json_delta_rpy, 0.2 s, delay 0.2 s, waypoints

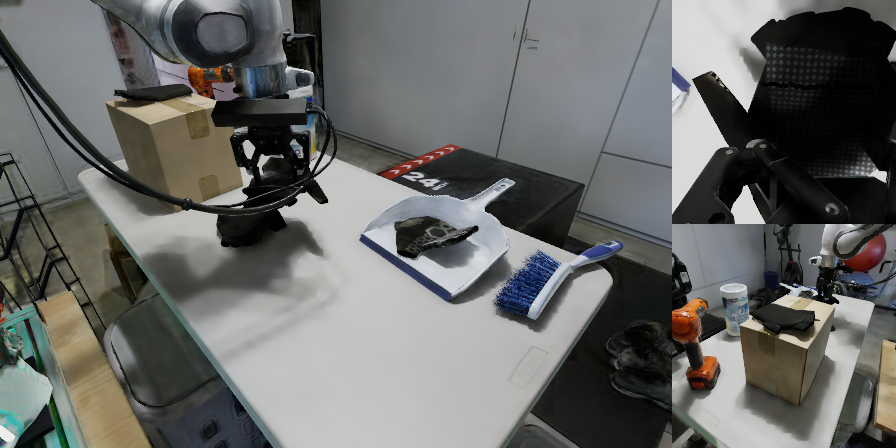R 511 -48 121, 0 -2 -100, -67 74 -2, 71. Camera 165 -593 434, 57 62 -54, 73 -69 -3

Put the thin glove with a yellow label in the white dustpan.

{"arm": {"position": {"x": 68.2, "y": -69.1, "z": -1.6}, "rotation": {"roll": 0.9, "pitch": 0.3, "yaw": -29.8}, "grip": 0.35}}
